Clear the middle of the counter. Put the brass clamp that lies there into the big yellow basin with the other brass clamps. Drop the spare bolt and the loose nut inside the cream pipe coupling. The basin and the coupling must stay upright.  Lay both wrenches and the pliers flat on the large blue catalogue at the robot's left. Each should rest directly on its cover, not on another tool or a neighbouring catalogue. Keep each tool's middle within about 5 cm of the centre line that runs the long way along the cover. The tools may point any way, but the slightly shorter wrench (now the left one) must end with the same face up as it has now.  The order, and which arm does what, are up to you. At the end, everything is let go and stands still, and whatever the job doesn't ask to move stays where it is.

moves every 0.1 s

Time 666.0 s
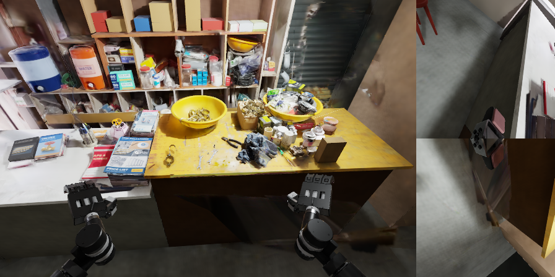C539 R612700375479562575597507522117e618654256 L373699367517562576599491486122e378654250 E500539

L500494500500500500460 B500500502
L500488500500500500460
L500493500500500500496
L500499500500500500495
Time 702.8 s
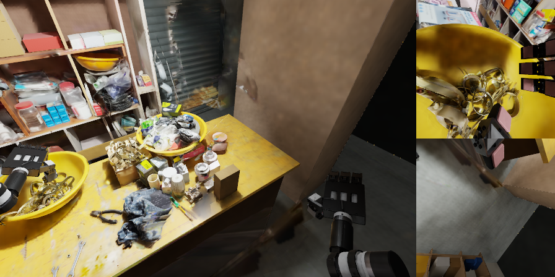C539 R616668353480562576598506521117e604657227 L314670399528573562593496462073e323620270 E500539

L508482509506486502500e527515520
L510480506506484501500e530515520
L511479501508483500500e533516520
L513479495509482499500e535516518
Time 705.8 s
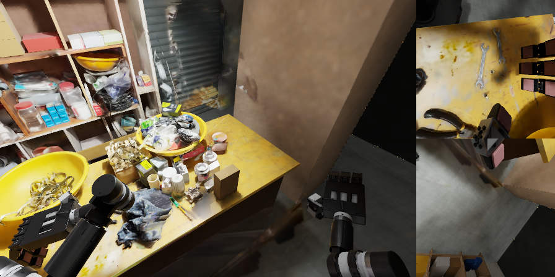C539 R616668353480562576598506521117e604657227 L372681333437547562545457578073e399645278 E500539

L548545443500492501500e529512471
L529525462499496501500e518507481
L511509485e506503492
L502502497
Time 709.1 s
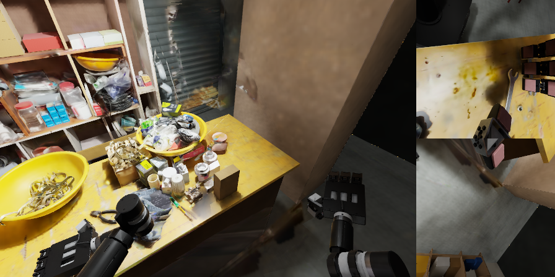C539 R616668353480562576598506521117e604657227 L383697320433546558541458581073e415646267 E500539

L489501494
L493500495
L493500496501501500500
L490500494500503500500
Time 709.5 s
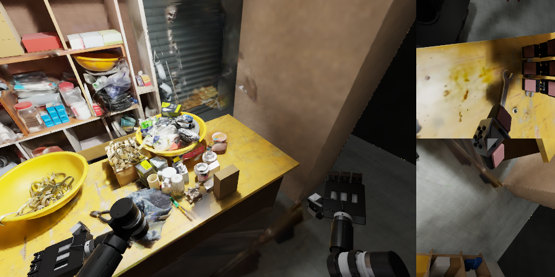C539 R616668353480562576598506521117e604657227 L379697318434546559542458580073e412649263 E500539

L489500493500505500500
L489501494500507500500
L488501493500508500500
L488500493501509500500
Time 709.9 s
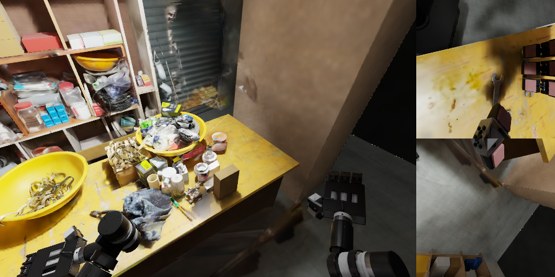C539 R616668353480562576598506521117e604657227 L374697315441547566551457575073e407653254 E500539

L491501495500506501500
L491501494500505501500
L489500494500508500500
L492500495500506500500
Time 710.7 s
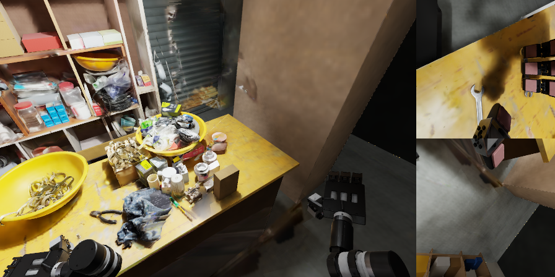C539 R614669354479562576597506521117e602658228 L364698311455546576564457564073e394659238 E500539

L488501495500505500500
L488500496
L487500497e494501492
L488501498
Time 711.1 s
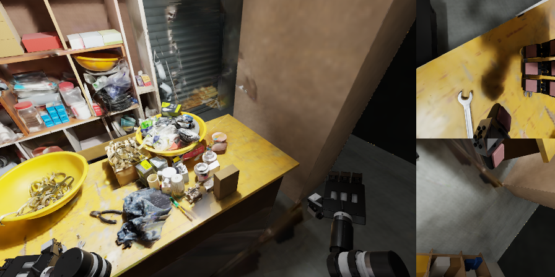C539 R614669354479562576597506521117e602658228 L359698310458546578566457562073e390659233 E500539

L490501497
L490500498
L491500498
L493500498
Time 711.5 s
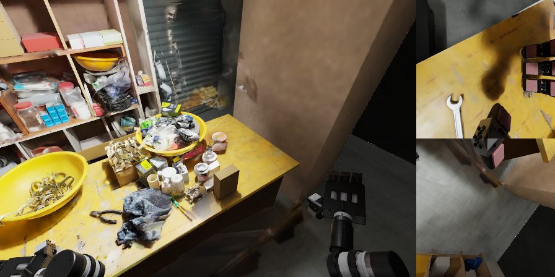C539 R614669354479562576597506521117e602658228 L355698309457547578566457562073e387659232 E500539

L494500499
L494500499
L494501499
L494501499
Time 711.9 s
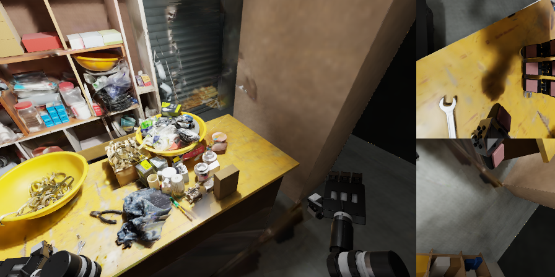C539 R614669354479562576597506521117e602658228 L352698308457546578566457562073e386659231 E500539

L495500499
L496500499
L496500499
L496500499
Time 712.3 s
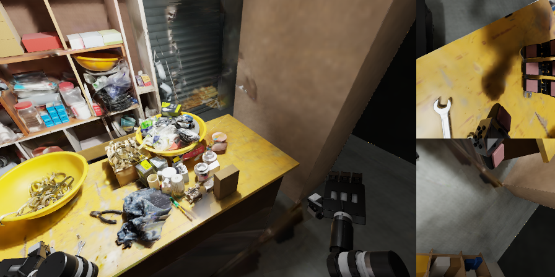C539 R614669354479562576597506521117e602658228 L350698308457546578566457562073e384659230 E500539

L496500499
L497500499
L497501500
L497501500
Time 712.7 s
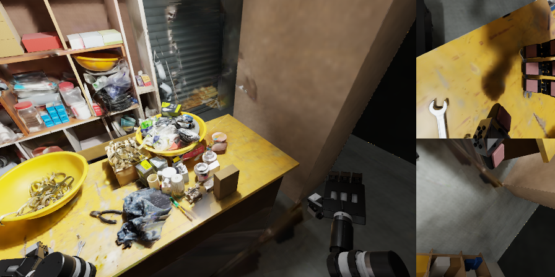C539 R614669354479562576597506521117e602658228 L349698308457546578566458562073e384659230 E500539

L498500499
L498500499
L498500500
L498500500
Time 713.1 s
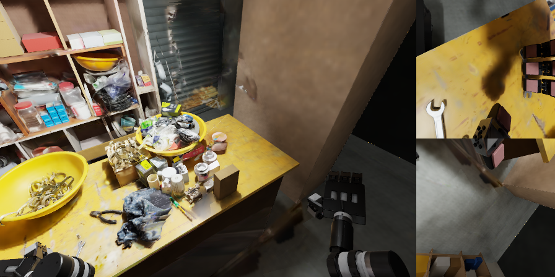C539 R614669354479562576597506521117e602658228 L348698307457547578566458562073e383659229 E500539

L497500500
L497500499
L498501499
L498501500
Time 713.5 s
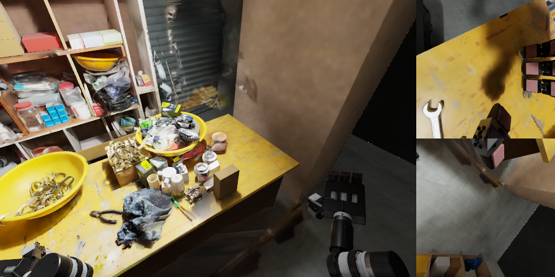C539 R614669354479562576597506521117e602658228 L347698307457546578566458562073e382659229 E500539

L498500500
hold
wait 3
L500495500
L500489500
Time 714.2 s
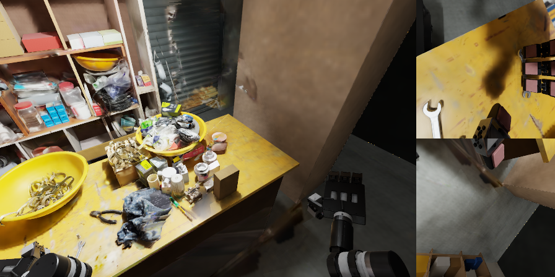C539 R614669354479562576597506521117e602658228 L347696307458547577566458562073e382659229 E500539

L502493501
L505499502501498500500
L506501502
L505501503
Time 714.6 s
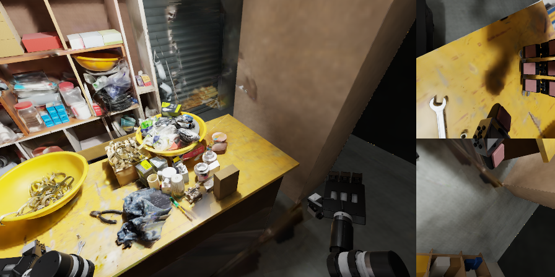C539 R614669354479562576597506521117e602658228 L349695308456546577565457563073e384659231 E500539

L504500502500499500500
L504500501
L504500502500499500500
L504500502
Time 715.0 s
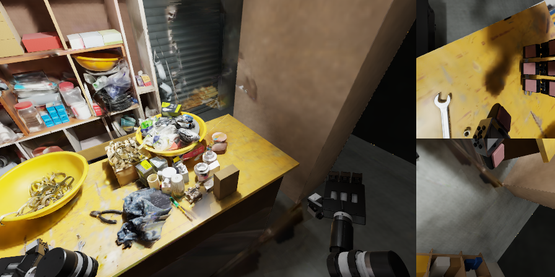C539 R614669354479562576597506521117e602658228 L350695309455546576564457564073e385659232 E500539

L503501501500499500500
L502501501
L502500501
L501501500
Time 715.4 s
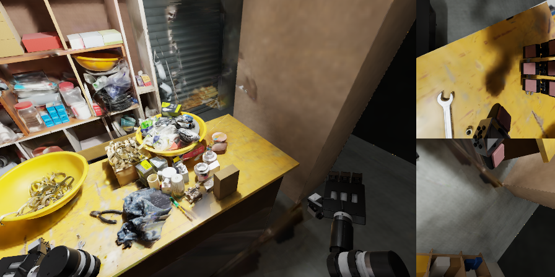C539 R614669354479562576597506521117e602658228 L351696309454546576564457564073e386659233 E500539

L500502500
L500502500
L500502500
L500503501
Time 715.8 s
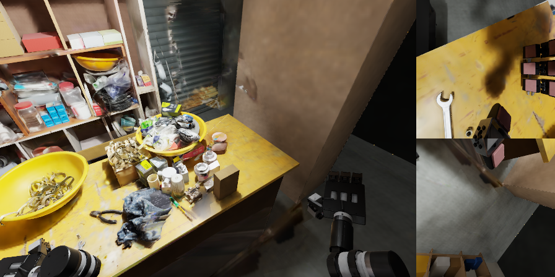C539 R614669354479562576597506521117e602658228 L351696309454546576563457564073e386659233 E500539

L500503501
L500502500
L500502500
L500503500
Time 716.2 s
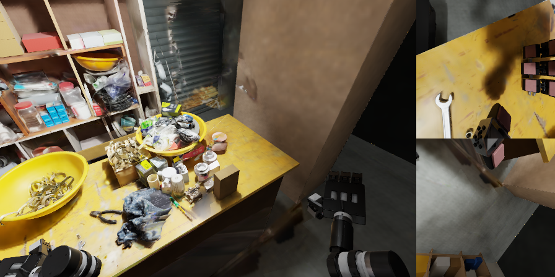C539 R614669354479562576597506521117e602658228 L351697309454546576563457564073e386659233 E500539

L501503500
hold
hold
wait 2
L494500499
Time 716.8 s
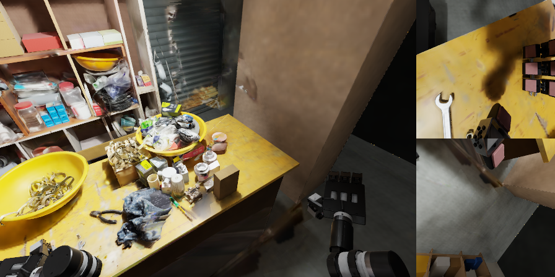C539 R614669354479562576597506521117e602658228 L351698309454546576564457564073e386659233 E500539

L488500498
L492500498
L492500497
L488500496500502500500
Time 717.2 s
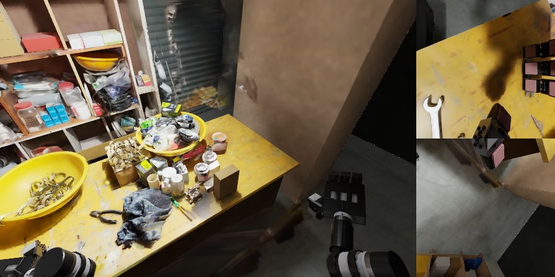C539 R614669354479562576598506521117e602658228 L347698308455546576564457564073e383659231 E500539

L486500496500503500500
L487501496500502501500
L487500496
L500500500500500500500 B500500500
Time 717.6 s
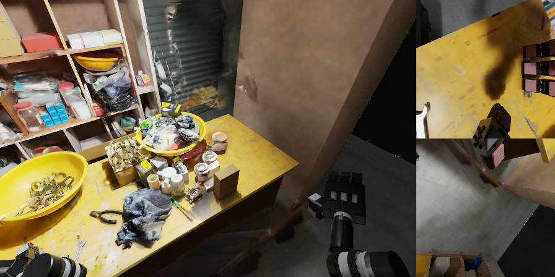C539 R614669355479562576597506521117e602658228 L343698306456546577565457563073e379659228 E500539

L500500500500500500500
L494501501
L496501498
L500500500
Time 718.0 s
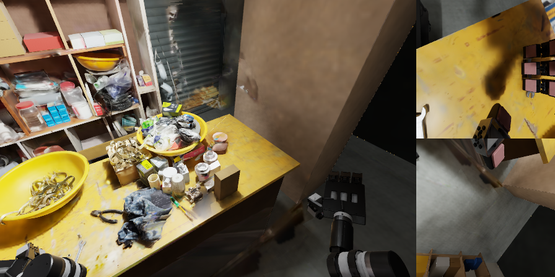C539 R616668353480562576598506521117e604657227 L345697306457546578566457562073e381658227 E500539

hold
L494500499
L488500498
L486500497
L486501497
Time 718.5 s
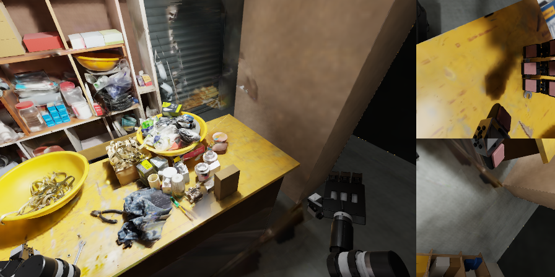C539 R616668353480562576598506521117e604657227 L340697305457546578566457562073e378658226 E500539

L486501497
L487500497
L487500497
L487500497
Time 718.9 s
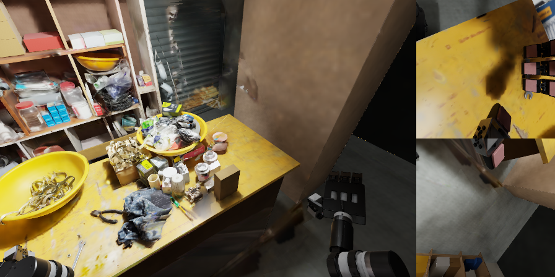C539 R616668353480562576598506521117e604657227 L336697304457546578566457562073e375657225 E500539

L500500500
L500500500
L495501500
L497500499
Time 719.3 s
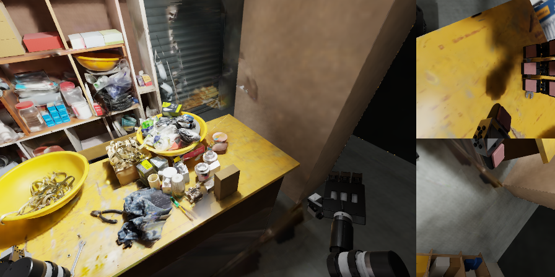C539 R616668353480562576598506521117e604657227 L334697304457546578566457562073e374657224 E500539

hold
hold
L498501500497501500500
L496501500495501500500
L491500499
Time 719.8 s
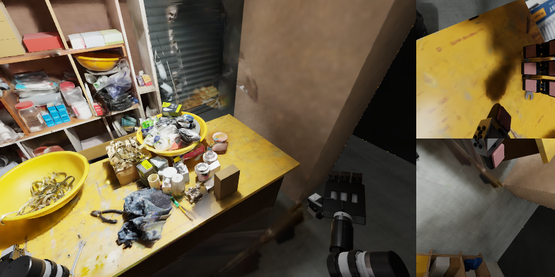C539 R616668353480562576598506521117e604657227 L333697304458549576566460563073e373657224 E500539

L487500498500501500500
L490500498
L490500497
L487501497
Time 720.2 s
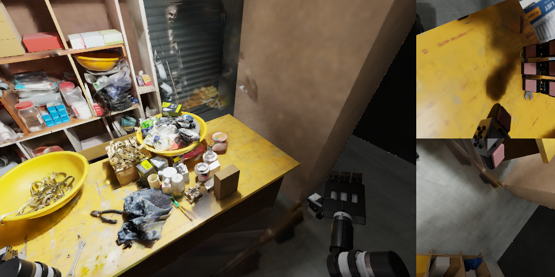C539 R616668353480562576598506521117e604657227 L328697303458549576567460562073e369656222 E500539

L490501498
L490500498500501500500
L487500497
L490500497500501500500
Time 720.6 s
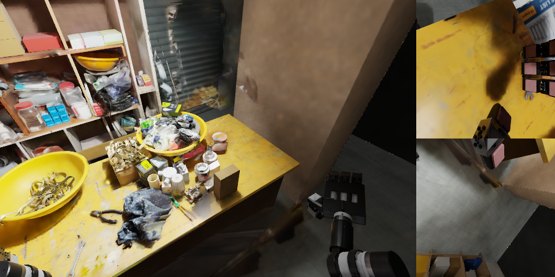C539 R616668353480562576598506521117e604657227 L323697302459549577568460562073e366655220 E500539

L490500497500503500500
L488500496500504500500
L490500495
L491500496500502500500
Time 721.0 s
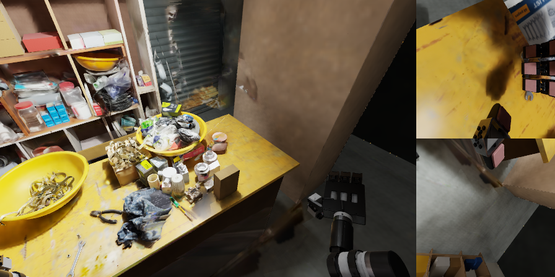C539 R616668353480562576598506521117e604657227 L319697300463549579570460558073e361653216 E500539

L491500497500503500500
L491501497
L493501497500502500500
L494500498
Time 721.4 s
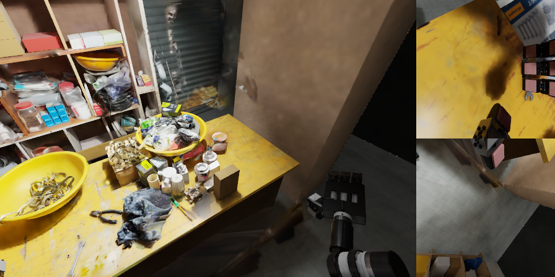C539 R616668353480562576598506521117e604657227 L316697299466549580572459556073e358651213 E500539

L494500499
L494500499
L494500499
L495501500
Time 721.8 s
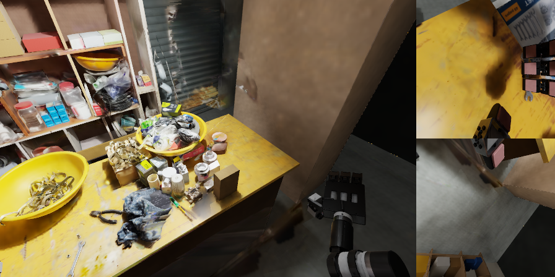C539 R616668353480562576598506521117e604657227 L313697299466549580572459556073e356650212 E500539

L496501500
L497500499
L497500499
L497500500
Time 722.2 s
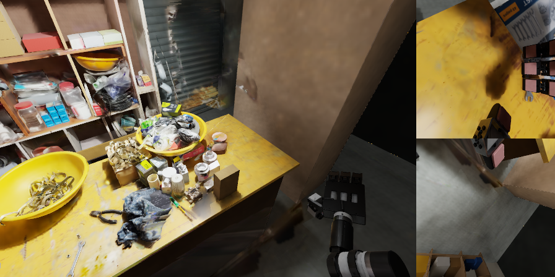C539 R616668353480562576598506521117e604657227 L312697298466549580572459556073e355650211 E500539

L497500500
L497500500
L497501499
L498501499
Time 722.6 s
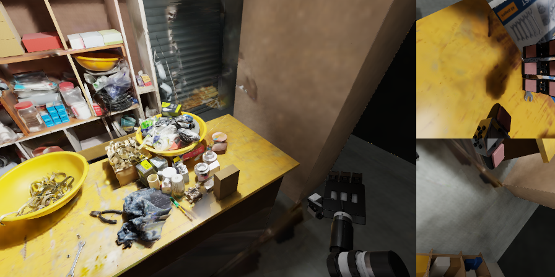C539 R616668353480562576598506521117e604657227 L311697298466549580572459556073e354649211 E500539

L498500500
L497500500
L497500500
L498500500
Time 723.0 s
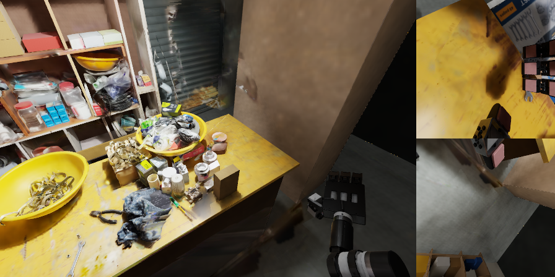C539 R616668353480562576598506521117e604657227 L310697298466549580572459556073e354649211 E500539

L498501500
L498501499
L498500499
L498500500
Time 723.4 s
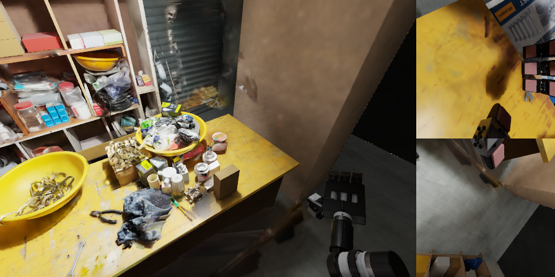C539 R616668353480562576598506521117e604657227 L309697298466549580572459556073e353649211 E500539

hold
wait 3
L494500500
L488500499
L488501499
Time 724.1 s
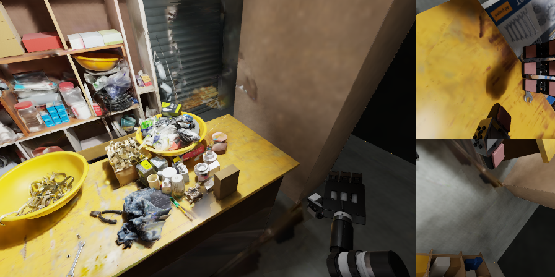C539 R616668353480562576598506521117e604657227 L306697298466549580572459556073e352648210 E500539

L491498499508499499500
L493495497515497498500
L494495495514497498500
L494495496514497498500
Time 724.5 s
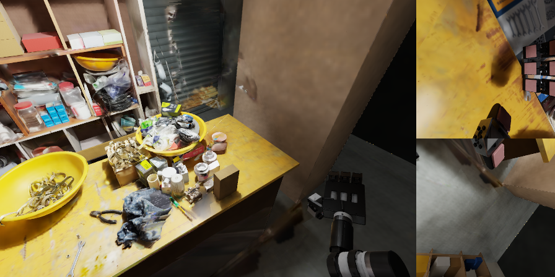C539 R614669354479562576598506521117e602658228 L301696298463532587569446549073e349646205 E500539

L491498496510498499500
L490502496504499500500
L494502498
L494502499
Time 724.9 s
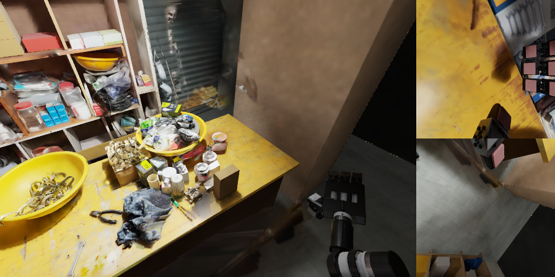C539 R616668353480562576598506521117e604657227 L299695296462526589568443546073e350644201 E500539

L493503499
L493503499
L495503500
L495503500499501500500
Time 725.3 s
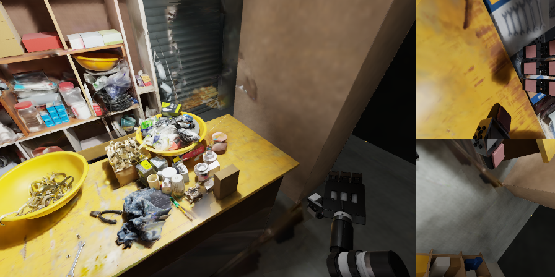C539 R616668353480562576598506521117e604657227 L297696296463527589568443546073e349643201 E500539

L495503500497501500500
L495503500496500501500
L496503501497500501500
L497502500
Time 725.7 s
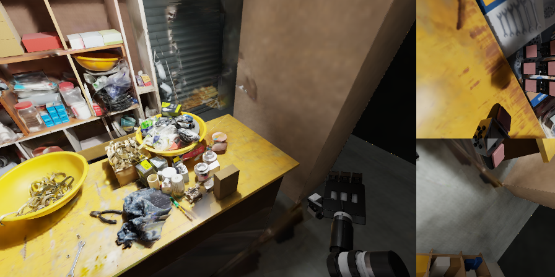C539 R616668353480562576598506521117e604657227 L295697296463530588569446548073e347643202 E500539

L497502500498501500500
L497502500
L497501500
L497501500499500500500
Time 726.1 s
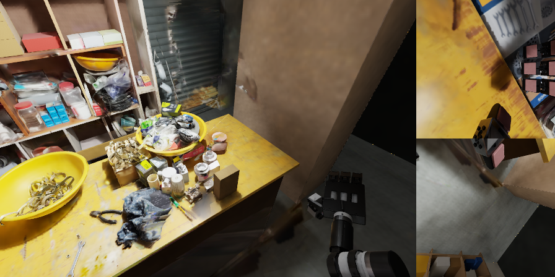C539 R616668353480562576598506521117e604657227 L294698296464532587569447548073e346643203 E500539

L497502500
L497502500499500500500
L498501500
hold
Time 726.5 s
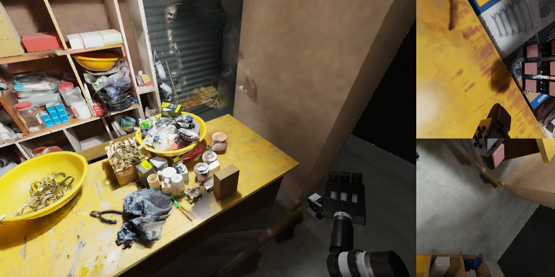C539 R616668353480562576598506521117e604657227 L293698296464533587569447549073e346643203 E500539

L499501500498500500500
L498501500
L497501500499501501500
L497502500498501501500
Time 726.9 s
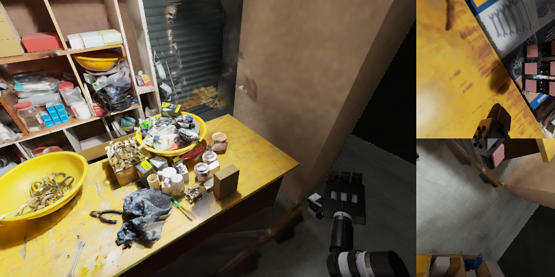C539 R616668353480562576598506521117e604657227 L292699296464535587570449550073e345643204 E500539

L498502500497500500500
L498501500
L498501500498500500500
L498501499
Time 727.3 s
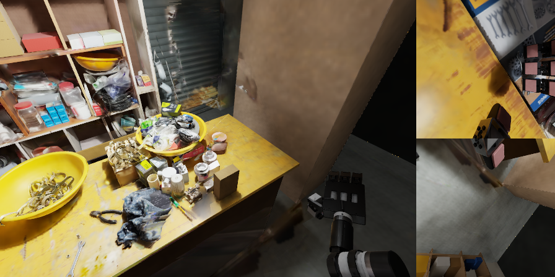C539 R616668353480562576598506521117e604657227 L291699296464537586570450551073e345642204 E500539

hold
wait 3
L500497500
L500493500
L500496505496497500500
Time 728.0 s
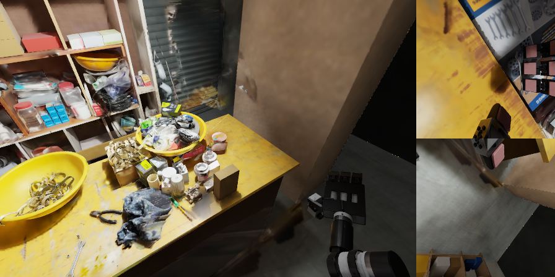C539 R615668353479562576598506521117e604657227 L291698295463539584569452553073e345643205 E500539

L500501508494493500500
L501502509496494500500
L501502508496495500500
L501502508496494500500
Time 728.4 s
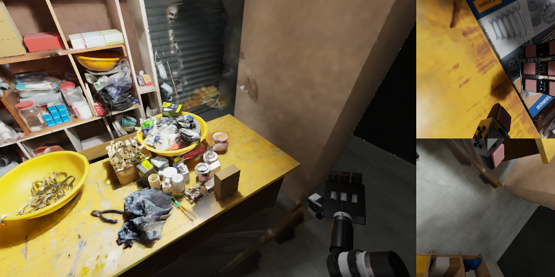C539 R616668353480562576598506521117e604657227 L291698298456546577564456563073e348647216 E500539

L501502509496495500500
L501501507497496500500
L501500506497496500500
L501501505496496500500
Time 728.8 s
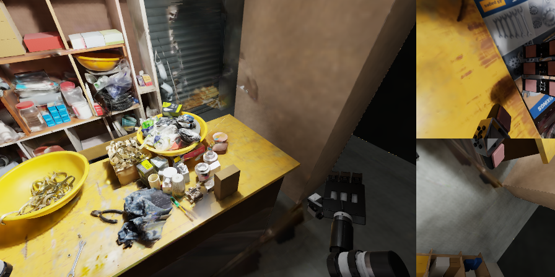C539 R616668353480562576598506521117e604657227 L291699301450550571559460570073e351649225 E500539

L501501506497497500500
L500502505498497500500
L500502504498497500500
L501501504498498500500
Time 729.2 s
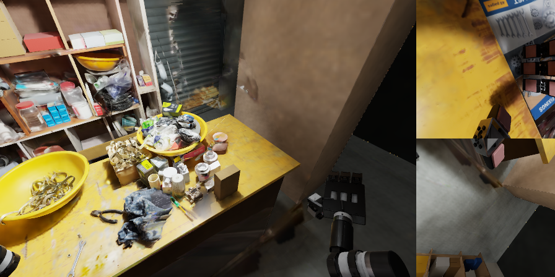C539 R616668353480562576598506521117e604657227 L291700303447553567556462574073e352650231 E500539

L501501502
L500502500
L500503500
L500503500
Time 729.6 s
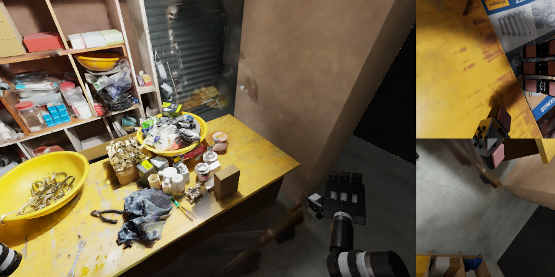C539 R616668353480562576598506521117e604657227 L291701303447553566556463574073e353651232 E500539

L500502500
L500502500
L500503500
L500503500
